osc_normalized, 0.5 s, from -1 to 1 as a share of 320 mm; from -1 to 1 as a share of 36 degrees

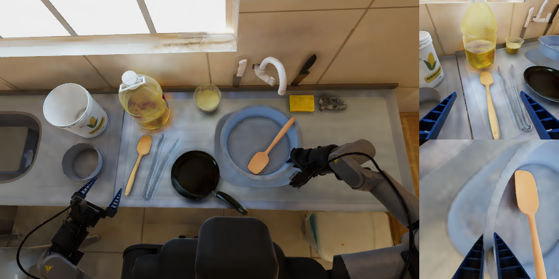R 351 -256 81, 10 39 -92, 60 71 36, 13. L 244 418 166, 89 -36 -26, -37 -93 0, 101. Camera 150 -15 1054, 29 7 -95, 2 -100 -7

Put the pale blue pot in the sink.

[0.009, 0.001, -0.055, -0.012, -0.008, 0.009, 1.00, 0.000, 0.000, 0.000, 0.000, 0.000, 0.000, -1.00]
